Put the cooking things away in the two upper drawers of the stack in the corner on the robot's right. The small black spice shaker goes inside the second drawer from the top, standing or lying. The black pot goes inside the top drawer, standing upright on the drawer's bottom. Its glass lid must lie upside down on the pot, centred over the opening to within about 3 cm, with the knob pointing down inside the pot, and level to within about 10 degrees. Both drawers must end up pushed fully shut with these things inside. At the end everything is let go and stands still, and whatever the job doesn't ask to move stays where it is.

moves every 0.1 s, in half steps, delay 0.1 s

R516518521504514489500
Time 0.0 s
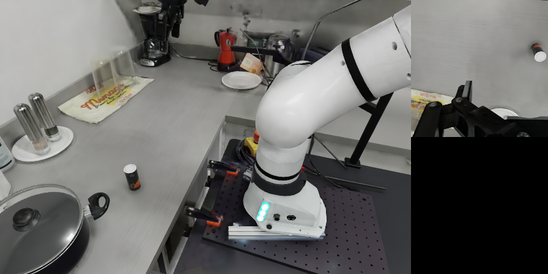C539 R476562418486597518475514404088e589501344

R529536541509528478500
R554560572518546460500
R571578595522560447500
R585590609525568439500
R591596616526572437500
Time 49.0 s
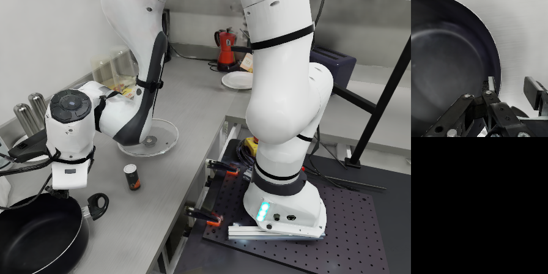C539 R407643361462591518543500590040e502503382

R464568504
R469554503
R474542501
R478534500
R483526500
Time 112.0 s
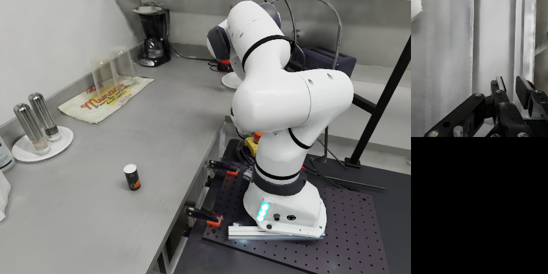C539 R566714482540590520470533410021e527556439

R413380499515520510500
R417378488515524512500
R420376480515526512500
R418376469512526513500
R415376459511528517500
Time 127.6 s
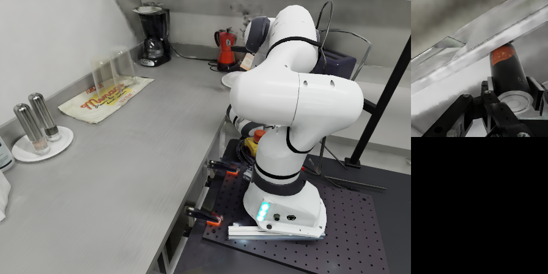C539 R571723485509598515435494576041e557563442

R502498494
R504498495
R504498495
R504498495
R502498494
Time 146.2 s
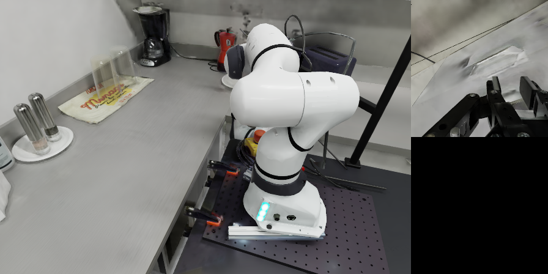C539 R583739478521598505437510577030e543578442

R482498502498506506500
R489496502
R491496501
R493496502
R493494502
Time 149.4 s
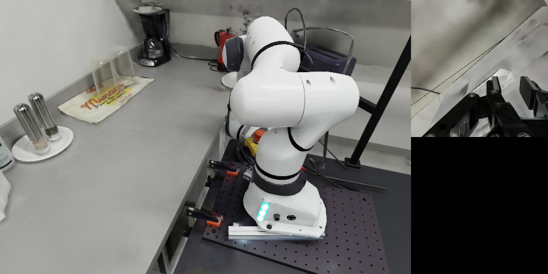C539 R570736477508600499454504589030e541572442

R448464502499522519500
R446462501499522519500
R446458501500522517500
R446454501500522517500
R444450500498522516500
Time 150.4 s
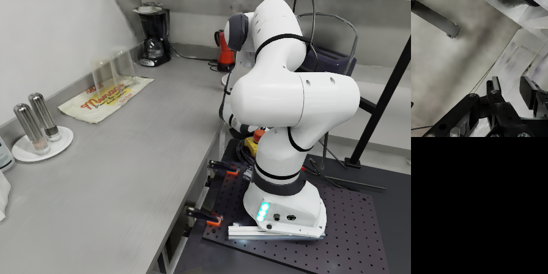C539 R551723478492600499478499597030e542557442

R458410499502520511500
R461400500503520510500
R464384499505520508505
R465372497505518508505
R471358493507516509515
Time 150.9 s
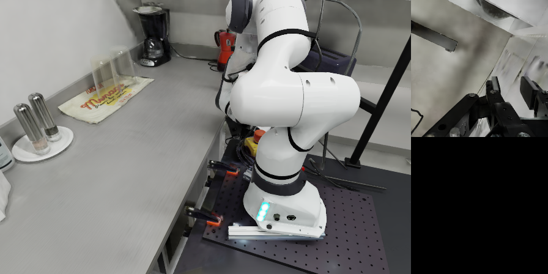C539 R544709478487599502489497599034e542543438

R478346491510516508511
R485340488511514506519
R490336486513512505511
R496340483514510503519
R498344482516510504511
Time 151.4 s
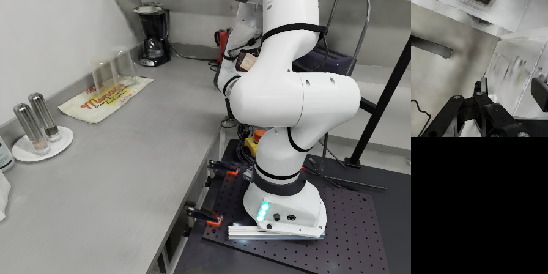C539 R540684478485598509497491600056e542522428

R503358482516508504517
R505368482516506502510
R506384485515504501514
R507396488515504501507
R504426491510502502505
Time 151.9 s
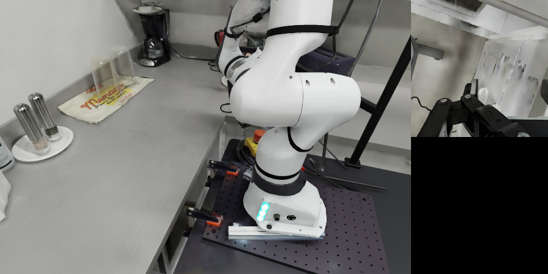C539 R540662476485597518502482598078e543505412

R501454496506502502500
R500476500
R499488502
R498494506
R499494508
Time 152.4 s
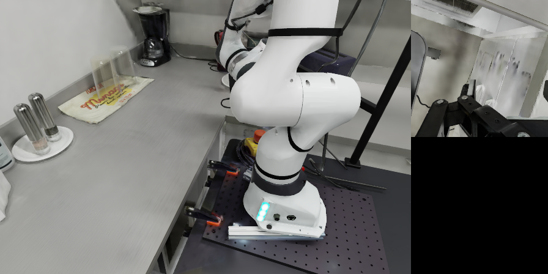C539 R541655474485597521503479598079e543500405

R499494508
R499494508
R500494506
R500496506
hold
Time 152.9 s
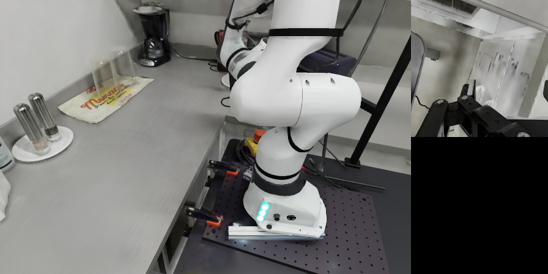C539 R541654474484596521503479598079e543499404

hold
hold
hold
hold
hold
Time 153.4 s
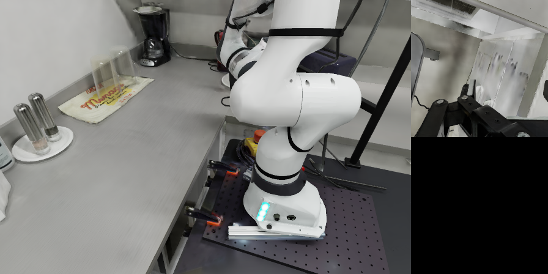C539 R541654475484596522503479598079e543499404

hold
hold
hold
hold
hold
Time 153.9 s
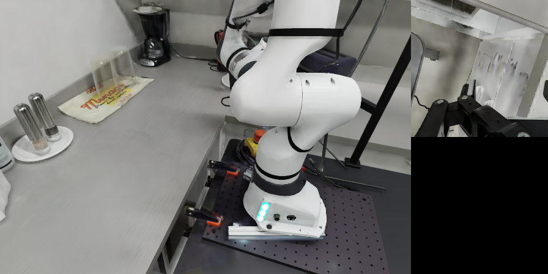C539 R541654475484596522503479598079e543499404

hold
hold
hold
hold
hold
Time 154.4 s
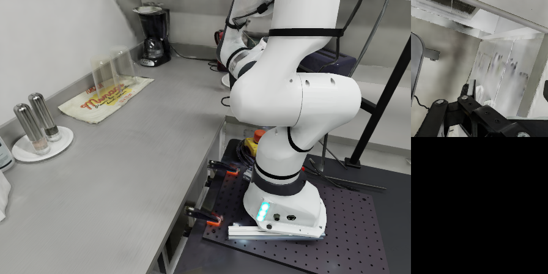C539 R541654475484596522503479598079e543499404

done
